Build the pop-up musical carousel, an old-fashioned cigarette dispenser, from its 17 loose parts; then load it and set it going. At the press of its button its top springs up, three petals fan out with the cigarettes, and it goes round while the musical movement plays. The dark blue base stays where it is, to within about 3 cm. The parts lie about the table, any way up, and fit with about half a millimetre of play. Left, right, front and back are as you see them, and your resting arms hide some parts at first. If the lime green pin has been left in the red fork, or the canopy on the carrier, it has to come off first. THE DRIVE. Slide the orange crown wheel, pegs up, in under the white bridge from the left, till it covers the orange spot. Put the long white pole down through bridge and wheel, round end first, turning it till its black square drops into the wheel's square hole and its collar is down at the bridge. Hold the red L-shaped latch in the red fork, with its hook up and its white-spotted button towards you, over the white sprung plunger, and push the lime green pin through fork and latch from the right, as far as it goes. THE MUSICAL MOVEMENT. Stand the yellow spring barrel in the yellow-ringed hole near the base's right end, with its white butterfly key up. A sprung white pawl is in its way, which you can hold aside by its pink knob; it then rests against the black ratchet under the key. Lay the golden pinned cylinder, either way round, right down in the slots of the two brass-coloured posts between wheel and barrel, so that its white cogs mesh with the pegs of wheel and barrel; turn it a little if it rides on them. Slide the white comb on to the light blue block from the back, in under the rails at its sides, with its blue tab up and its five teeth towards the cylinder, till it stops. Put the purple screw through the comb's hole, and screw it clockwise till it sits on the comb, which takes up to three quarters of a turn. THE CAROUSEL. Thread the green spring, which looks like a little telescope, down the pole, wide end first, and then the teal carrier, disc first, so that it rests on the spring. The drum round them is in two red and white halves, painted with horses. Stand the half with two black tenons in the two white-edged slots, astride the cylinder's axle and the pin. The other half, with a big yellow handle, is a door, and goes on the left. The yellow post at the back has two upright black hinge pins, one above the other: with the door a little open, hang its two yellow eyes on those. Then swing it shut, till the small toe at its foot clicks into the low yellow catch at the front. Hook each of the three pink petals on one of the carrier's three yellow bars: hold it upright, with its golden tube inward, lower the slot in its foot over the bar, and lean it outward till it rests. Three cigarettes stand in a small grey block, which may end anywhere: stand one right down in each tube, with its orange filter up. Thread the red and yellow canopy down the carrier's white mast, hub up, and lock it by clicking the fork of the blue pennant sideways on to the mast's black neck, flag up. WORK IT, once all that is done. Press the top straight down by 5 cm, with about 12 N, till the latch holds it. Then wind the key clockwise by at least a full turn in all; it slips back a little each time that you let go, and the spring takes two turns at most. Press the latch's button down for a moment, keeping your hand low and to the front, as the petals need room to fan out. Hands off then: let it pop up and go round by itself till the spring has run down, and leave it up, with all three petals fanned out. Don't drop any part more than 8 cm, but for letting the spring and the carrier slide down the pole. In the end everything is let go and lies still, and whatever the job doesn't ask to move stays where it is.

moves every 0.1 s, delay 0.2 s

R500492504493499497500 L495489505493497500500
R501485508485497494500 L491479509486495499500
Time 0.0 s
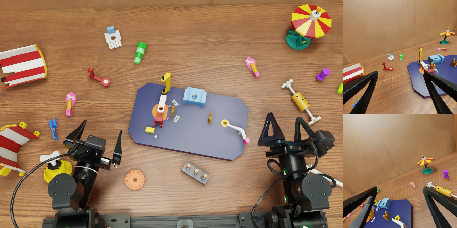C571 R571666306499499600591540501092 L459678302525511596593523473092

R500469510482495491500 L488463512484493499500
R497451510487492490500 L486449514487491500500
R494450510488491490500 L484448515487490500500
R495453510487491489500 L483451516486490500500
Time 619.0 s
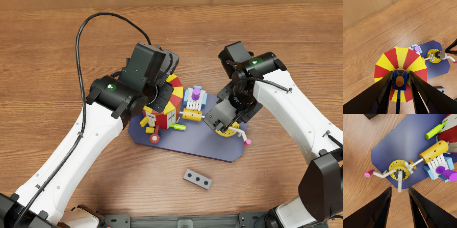C571 R546689316498600502430497572034 L495667324525585546584505445034

L504478505
L504479505
L504486505
L504494505
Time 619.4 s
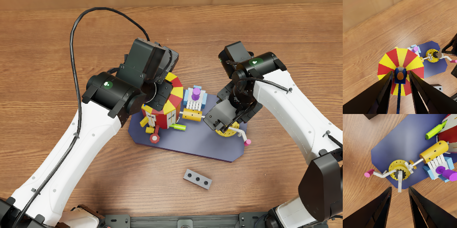C571 R546689316498600502430497572034 L495661324525585547584505446034

L503499504
L503500504
L503500504
L503500504
L503499504
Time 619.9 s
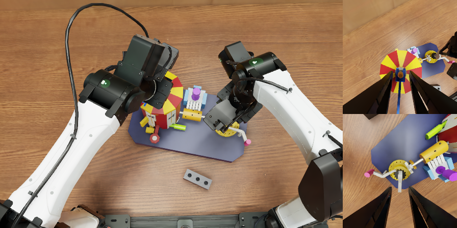C571 R546689316498600502430497572034 L495660324525584547584505446034

L502499502
L501499501
hold
hold
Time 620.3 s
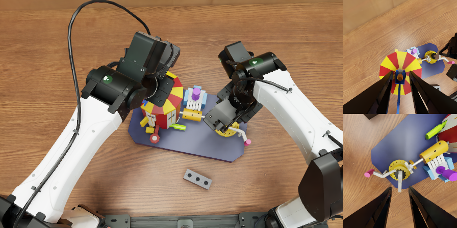C571 R546689316498600502430497572034 L496660325526585546584505445034

hold
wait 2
R500507500500503500500 L500491500
R500515500500505500500 L500482500
R501518500499506500500 L501469501502500500500
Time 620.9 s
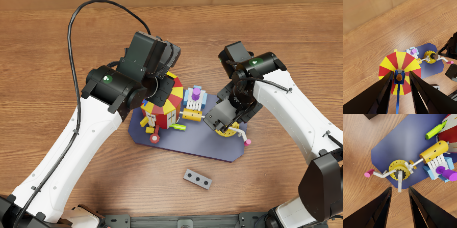C571 R546690316498600502430497572034 L496659325526585545583504445034

R501518500499506500500 L501461500
R500514501500505500500 L500469500502500501500
R500512501499504500500 L500469497503501504500
R500511502499503500500 L499469492503502507500
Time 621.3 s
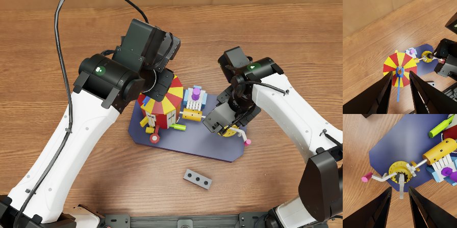C571 R546694315498600502433497574034 L496647324526585546583504445034

R500511502 L499464491505502508500
R500510501 L495478485509503513500
R500508501 L492495479511504519500
R500507502499502500466 L489516474510504522490
